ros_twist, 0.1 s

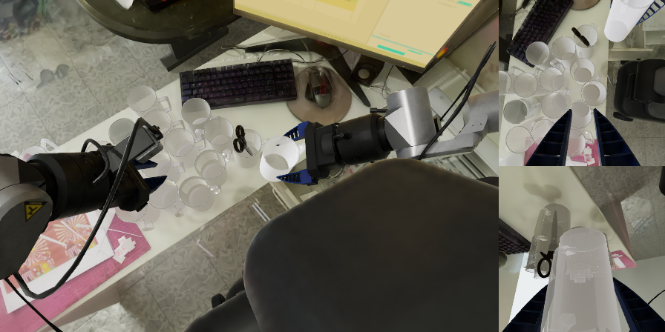R 268 -126 202, 34 62 -71, -88 48 0, 76. L 340 124 313, 8 -47 -88, -99 -17 0, 28. Camera 132 32 889, 22 -12 -97, -49 -87 0

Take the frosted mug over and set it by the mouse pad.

right_twist: {linear: {x: 0.043, y: -0.163, z: -0.055}, angular: {x: -0.05, y: 0.02, z: -0.30}}
right_gripper: {position: 0.060}
left_twist: {linear: {x: 0.000, y: 0.000, z: 0.000}, angular: {x: 0.00, y: 0.00, z: 0.00}}
left_gripper: {position: 0.028}
